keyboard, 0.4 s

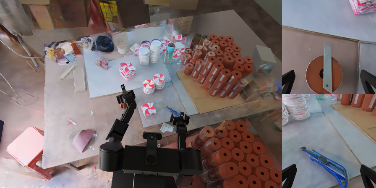R 328 1283 598, 8 37 92, 100 0 -8, 99. L -120 1234 743, -29 75 59, 90 0 44, 99. Camera 1384, 1 85 53, 100 -2 0

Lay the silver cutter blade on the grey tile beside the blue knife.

L> d1
